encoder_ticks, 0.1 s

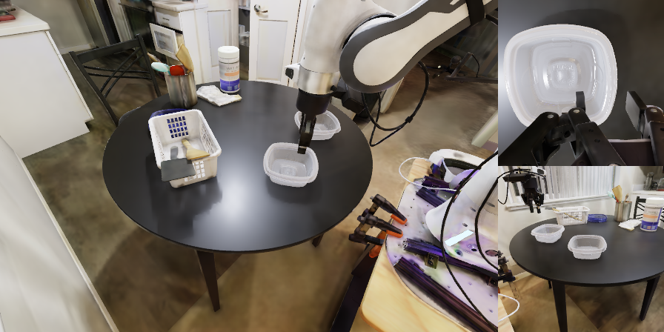R joints 11 -7 5 -144 1 138 -8, 435 125 170, 0 -1 -100, -42 91 -1, 44. Camera 251 613 558, 44 -58 -69, -79 -62 2
2173,1965,2108,405,2056,3616,1953,44

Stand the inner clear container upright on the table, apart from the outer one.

2181,1988,2114,401,2065,3646,1942,40
